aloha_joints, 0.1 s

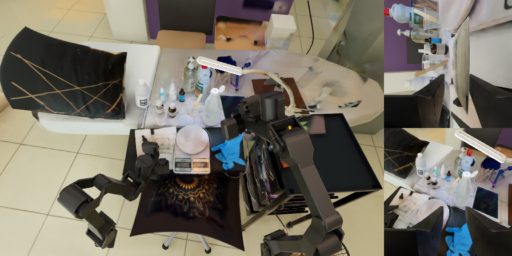R joints 25 81 100 -53 -4 -3, 348 -127 379, 71 41 -57, 50 -86 1, 26. L joints -30 93 20 52 -19 77, 353 165 81, 92 -17 -35, -36 -5 -93, 27. Camera -129 0 987, 56 2 -83, 8 -100 3
[-0.526, 1.622, 0.342, 0.903, -0.323, 1.336, 0.31, 0.441, 1.415, 1.738, -0.923, -0.065, -0.054, 0.30]

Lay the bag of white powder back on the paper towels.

[-0.527, 1.621, 0.344, 0.883, -0.322, 1.338, 0.32, 0.441, 1.415, 1.738, -0.923, -0.065, -0.054, 0.32]
